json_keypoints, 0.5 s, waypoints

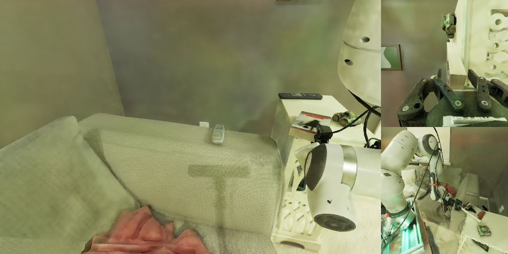R 476 -151 19, 48 -88 1, 1 0 -100, 63. Camera 288 502 391, 71 -48 -51, -58 -81 -5
{"arm": {"points": [417.9, -45.8, 17.5, 475.2, -150.8, 60.1, 476.1, -151.1, -23.0]}}

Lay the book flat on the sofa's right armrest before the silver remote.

{"arm": {"points": [417.6, -45.7, 15.9, 475.3, -150.9, 26.7, 475.5, -150.9, 6.5]}}
